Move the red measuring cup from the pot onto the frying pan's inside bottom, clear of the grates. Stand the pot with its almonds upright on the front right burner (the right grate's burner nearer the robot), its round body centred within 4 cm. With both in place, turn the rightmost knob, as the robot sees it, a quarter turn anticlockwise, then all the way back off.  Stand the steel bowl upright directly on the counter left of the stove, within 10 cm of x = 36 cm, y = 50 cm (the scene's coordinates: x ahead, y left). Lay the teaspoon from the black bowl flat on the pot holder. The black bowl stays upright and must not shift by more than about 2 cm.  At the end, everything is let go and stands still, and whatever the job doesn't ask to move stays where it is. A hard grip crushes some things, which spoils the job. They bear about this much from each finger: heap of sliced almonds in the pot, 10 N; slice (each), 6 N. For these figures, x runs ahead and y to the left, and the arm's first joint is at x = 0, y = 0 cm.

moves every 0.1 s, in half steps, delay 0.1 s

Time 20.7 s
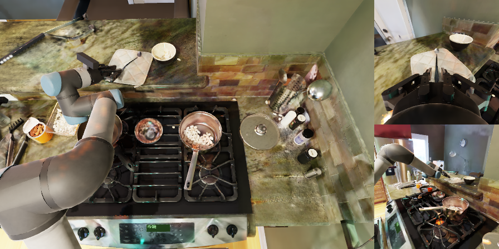C562 R420678412549552570582500443028

R522438431493504512500
R567470419490506518500
R595490412487510525500
R622508404485512529500
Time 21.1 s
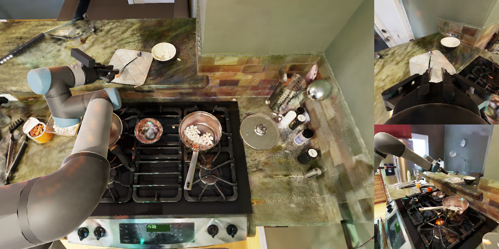C562 R426668399546559567580504441028

R623510403484512530500
R627512401484512530500
R628510403484510530500
R628512403484510530500
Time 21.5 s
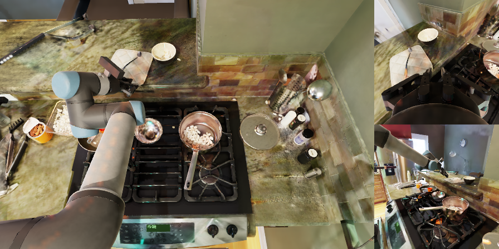C562 R448669381538573557574512434028

R627512401484510530500
R625512402484512530505
R625512402484512530505
R625512402482512531505
